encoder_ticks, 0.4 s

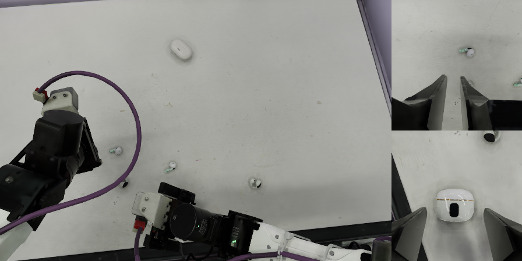R joints 66 94 39 16 -3 0, 148 65 47, 26 74 -62, 94 -35 -2, 70. L joints -25 78 56 -36 -15 -28, 301 199 128, 58 3 -81, 12 -99 5, 16. Camera 135 -11 771, 27 -3 -96, -11 -99 0
2803,3119,2496,2226,2013,2042,70,1763,2937,2682,1640,1874,1728,16

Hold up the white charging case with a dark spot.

2809,3123,2481,2281,2052,2052,70,1751,2956,2722,1603,1882,1716,16
